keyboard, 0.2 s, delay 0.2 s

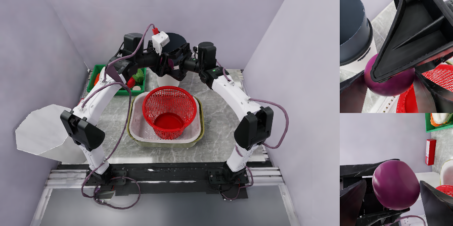R -2 498 559, -82 22 53, 18 97 -13, 86. L -8 497 556, 75 34 56, 60 -1 -80, 67. Camera 864, 2 86 51, 100 -2 0

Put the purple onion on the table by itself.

R> x40 L> r1 x40
